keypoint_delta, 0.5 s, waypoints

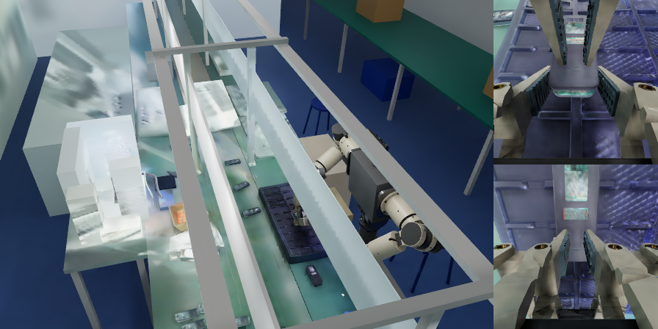R 308 1667 1706, 0 100 -2, 97 0 25, 16. L 311 1691 1688, -18 70 69, 97 0 26, 45. Camera 1777, 0 60 80, 100 0 0

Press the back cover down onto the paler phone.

R500512500495499499504499502 L500498501488500497511500504
